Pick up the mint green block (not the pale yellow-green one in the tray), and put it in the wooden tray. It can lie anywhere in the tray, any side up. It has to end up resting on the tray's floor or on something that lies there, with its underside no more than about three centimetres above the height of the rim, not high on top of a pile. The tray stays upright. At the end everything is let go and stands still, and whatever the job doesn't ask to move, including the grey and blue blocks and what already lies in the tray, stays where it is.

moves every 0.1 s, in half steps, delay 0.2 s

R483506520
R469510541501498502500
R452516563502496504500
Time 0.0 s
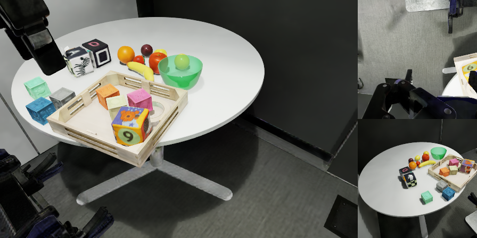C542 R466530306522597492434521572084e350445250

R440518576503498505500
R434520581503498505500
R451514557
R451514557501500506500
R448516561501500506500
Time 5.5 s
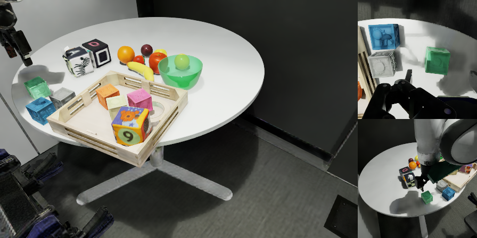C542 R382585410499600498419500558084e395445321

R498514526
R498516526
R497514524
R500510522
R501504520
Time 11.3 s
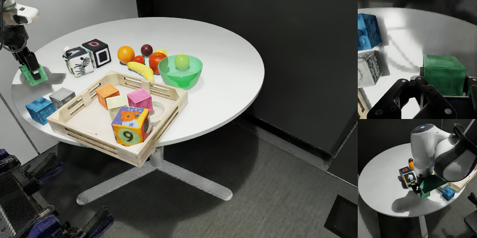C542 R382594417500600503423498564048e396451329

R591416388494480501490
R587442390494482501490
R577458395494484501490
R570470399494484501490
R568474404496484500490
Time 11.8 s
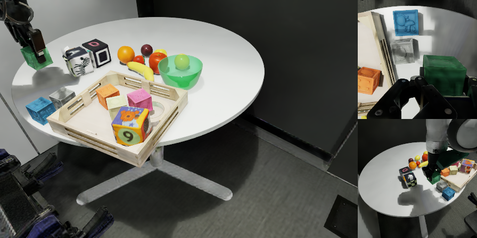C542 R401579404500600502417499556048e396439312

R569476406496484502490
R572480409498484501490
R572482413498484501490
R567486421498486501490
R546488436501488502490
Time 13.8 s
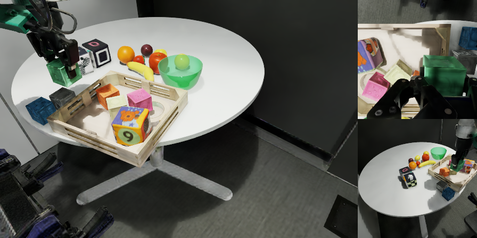C542 R427577381500600499411501546048e395434299

R497492481
R499492485
R499494489
R497496495
hold
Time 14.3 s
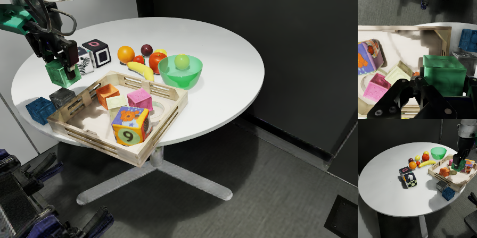C542 R427576379499600500411499545048e394434297

hold
hold
R502502504
R502502504
R502502504
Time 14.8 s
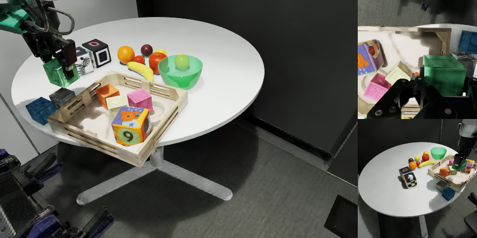C542 R427576378500600501410499544048e393433296

R502502504
R500502504
R500502504
R500502504
R500502504
R500502504
R500502504
R500502504
R500502504
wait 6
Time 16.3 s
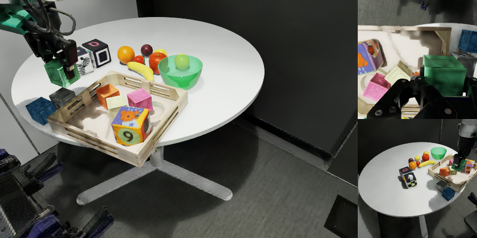C542 R427576379499600501410499544048e394434298

R517508485
R535518473
R545544465497500499490
R550568461
R543580462
R529592469
R518598477
R511596483
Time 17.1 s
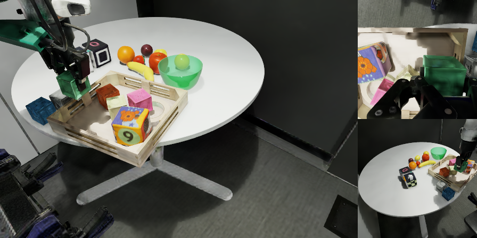C542 R435585374499600500411499545048e401436302

R505592488
R503580492
R502568499
R502550504
R503540505
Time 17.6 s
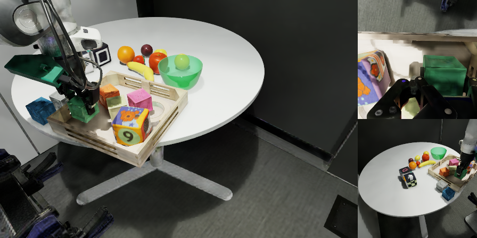C542 R436602372498600500410498543048e411443312

R503532505
R504528503
R503524501
R503524501
R503516501
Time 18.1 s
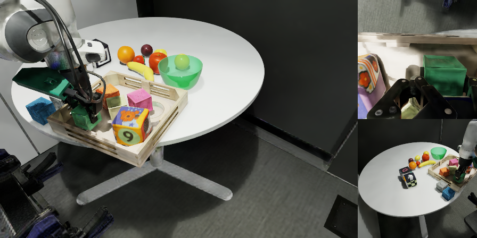C542 R436608372498600500410498543048e414447317

R503516501
R503516501
R503514501
R502512499
R502508499
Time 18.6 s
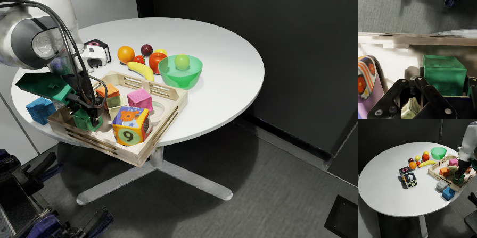C542 R436611372498600500410498543048e415449319

R502508499
R502508499
R502508499
R502508499
R502508499
R502508499
R502506499500502496537
R502506499500502496537
R502504499500502496537
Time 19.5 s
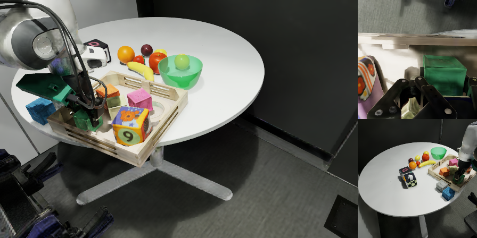C542 R436611372498600499410499544048e415449320

R502502499499502498530
R502484499499502498521
R502466499499502498512
R501426497
R499388494
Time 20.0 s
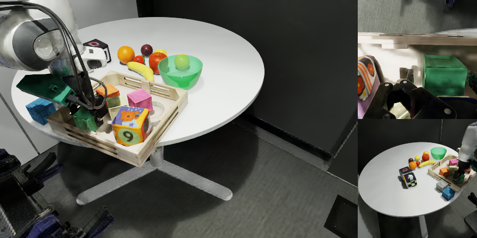C542 R436610373499600500410499544084e413447317

R500356487
R498338479
R495374469
R490418463
R486460460
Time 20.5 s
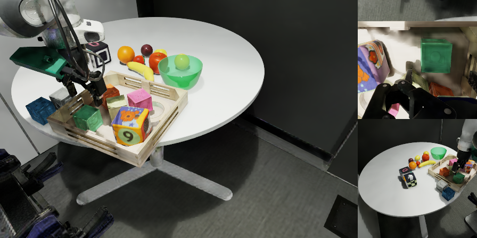C542 R438590377500600501411499546084e408440309

R486486460495498503500
R489494465495498503500
R492492471
R493490479
R495488487
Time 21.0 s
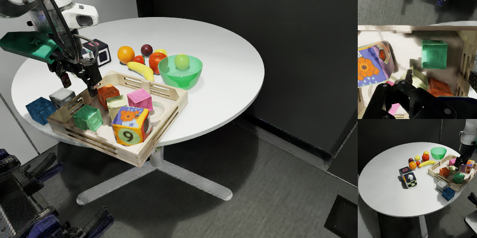C542 R437588374500600500411500545084e403437304

R496490493
R498494496
hold
hold
R501504502
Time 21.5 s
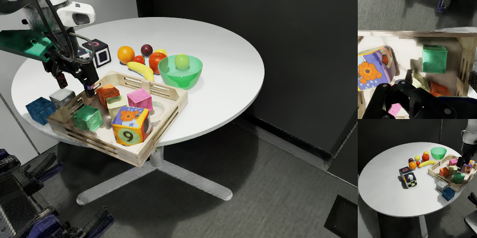C542 R436586372500600499410500544084e401436302

R502504504
R502504504
R502504504
R502504504
R500504504
R500504504
R500504504
R500504504
R500504504
R502502504
R503500505
R503500505
R503500505
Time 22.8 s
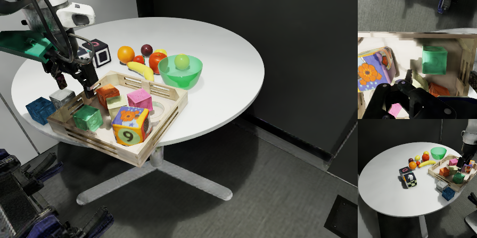C542 R436586372500600499410500545084e401436302

hold
hold
hold
hold
hold
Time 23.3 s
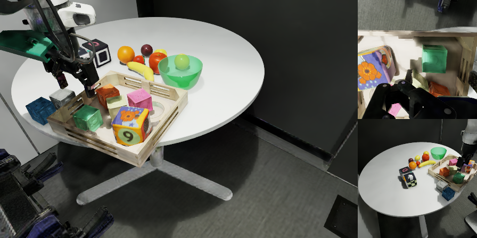C542 R436586372500600499410500545084e401436302

hold
hold
hold
hold
hold
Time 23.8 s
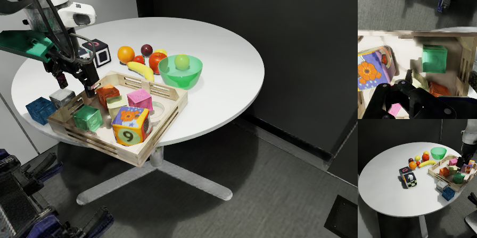C542 R436586372500600499410500545084e401436302

hold
hold
hold
hold
hold
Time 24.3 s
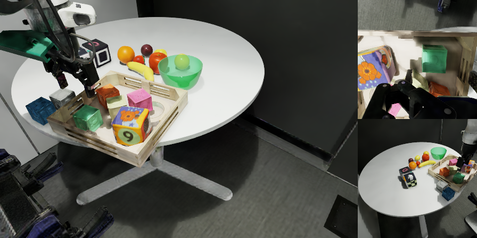C542 R436586372500600499410500545084e401436302

done
